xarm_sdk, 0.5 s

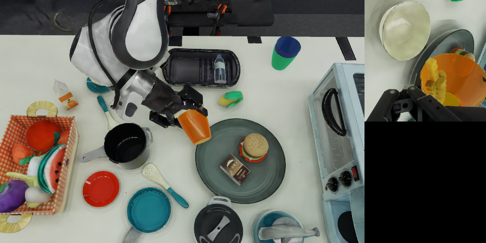R 640 -17 108, 15 72 -68, -14 70 70, 76. Camera 972 -54 749, -45 0 -89, 1 100 0
arm.set_servo_cartesian([640.4, -17.0, 107.5, 134.1, 12.0, 179.5])
arm.set_gripper_position(734)

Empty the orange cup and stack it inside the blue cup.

arm.set_servo_cartesian([636.4, -15.1, 88.0, 133.8, 12.9, 178.9])
arm.set_gripper_position(347)
